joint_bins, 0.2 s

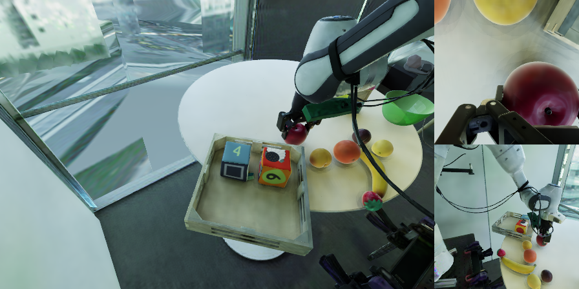R joints 7 31 -11 -116 11 145 14, 599 -46 39, 0 -1 -100, 33 95 -1, 72. Camera 315 448 518, 58 -38 -72, -55 -84 0

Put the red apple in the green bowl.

122 122 125 124 128 126 119 92
